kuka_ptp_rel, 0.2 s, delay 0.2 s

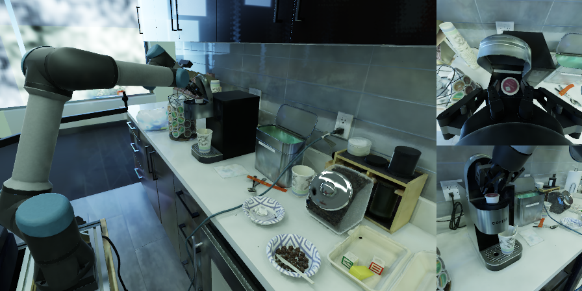R joints -148 -63 73 -141 -109 20, 654 475 348, 70 6 -71, 9 -100 1, 52. Camera 154 -648 599, 45 80 -41, 87 -49 0

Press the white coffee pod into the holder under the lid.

PTP_REL {A1 -0.08, A2 0.04, A3 0.63, A4 -0.67, A5 0.26, A6 0.13}
GRIP(0.4)
